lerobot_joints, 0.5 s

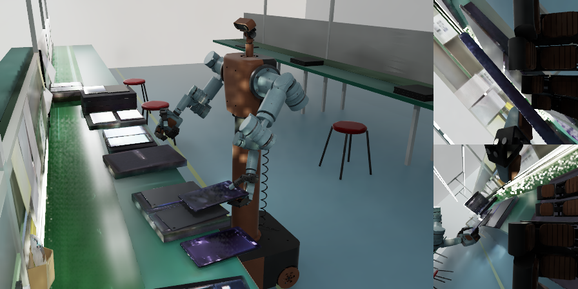R joints 127 -83 20 111 0 -105 -21, 412 -155 176, 17 98 0, -25 4 97, 43, tips -74 -72 109, -81 -126 117, -57 -135 114, -14 -82 62, 5 -92 52. L joints -139 -62 18 108 -18 -109 -76, 326 460 77, 93 -26 25, 32 27 -91, 9, tips -72 86 97, -73 117 109, -41 101 92, -12 83 62, 8 92 52. Torso joints 137. Base. Camera 983 1873 858, -37 -86 -34, -92 40 0
{"right_j1.pos": 126.9, "right_j2.pos": -82.8, "right_j3.pos": 19.9, "right_j4.pos": 111.1, "right_j5.pos": 0.3, "right_j6.pos": -104.8, "right_j7.pos": -20.5, "right_grip.pos": 29, "right_thumb_x.pos": -73.6, "right_thumb_y.pos": -72.4, "right_thumb_z.pos": 108.9, "right_index_x.pos": -81.0, "right_index_y.pos": -126.5, "right_index_z.pos": 116.7, "right_middle_x.pos": -56.9, "right_middle_y.pos": -135.0, "right_middle_z.pos": 113.7, "right_ring_x.pos": -14.2, "right_ring_y.pos": -81.8, "right_ring_z.pos": 62.0, "right_little_x.pos": 5.4, "right_little_y.pos": -91.6, "right_little_z.pos": 52.0, "left_j1.pos": -139.2, "left_j2.pos": -62.1, "left_j3.pos": 17.6, "left_j4.pos": 107.6, "left_j5.pos": -17.9, "left_j6.pos": -109.3, "left_j7.pos": -75.9, "left_grip.pos": 6, "left_thumb_x.pos": -72.0, "left_thumb_y.pos": 85.8, "left_thumb_z.pos": 96.8, "left_index_x.pos": -72.7, "left_index_y.pos": 116.6, "left_index_z.pos": 108.8, "left_middle_x.pos": -41.1, "left_middle_y.pos": 101.2, "left_middle_z.pos": 92.2, "left_ring_x.pos": -12.2, "left_ring_y.pos": 83.0, "left_ring_z.pos": 62.2, "left_little_x.pos": 8.3, "left_little_y.pos": 91.5, "left_little_z.pos": 52.4, "t1.pos": 137.4, "forward.pos": 0.0, "left.pos": 0.0, "turn_left.pos": 0.0}

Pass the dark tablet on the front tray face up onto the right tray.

{"right_j1.pos": 126.9, "right_j2.pos": -82.8, "right_j3.pos": 19.9, "right_j4.pos": 111.0, "right_j5.pos": 0.3, "right_j6.pos": -104.8, "right_j7.pos": -20.5, "right_grip.pos": 30, "right_thumb_x.pos": -73.6, "right_thumb_y.pos": -73.2, "right_thumb_z.pos": 108.3, "right_index_x.pos": -81.1, "right_index_y.pos": -126.5, "right_index_z.pos": 116.7, "right_middle_x.pos": -56.7, "right_middle_y.pos": -134.4, "right_middle_z.pos": 113.5, "right_ring_x.pos": -14.2, "right_ring_y.pos": -81.6, "right_ring_z.pos": 61.6, "right_little_x.pos": 5.4, "right_little_y.pos": -91.6, "right_little_z.pos": 51.9, "left_j1.pos": -157.5, "left_j2.pos": -60.7, "left_j3.pos": -4.9, "left_j4.pos": 120.3, "left_j5.pos": -49.0, "left_j6.pos": -121.1, "left_j7.pos": -46.8, "left_grip.pos": 0, "left_thumb_x.pos": -71.9, "left_thumb_y.pos": 85.7, "left_thumb_z.pos": 96.9, "left_index_x.pos": -72.8, "left_index_y.pos": 116.8, "left_index_z.pos": 108.9, "left_middle_x.pos": -41.1, "left_middle_y.pos": 101.3, "left_middle_z.pos": 92.2, "left_ring_x.pos": -12.2, "left_ring_y.pos": 83.1, "left_ring_z.pos": 62.3, "left_little_x.pos": 8.3, "left_little_y.pos": 91.7, "left_little_z.pos": 52.8, "t1.pos": 137.4, "forward.pos": 0.0, "left.pos": 0.0, "turn_left.pos": 0.0}
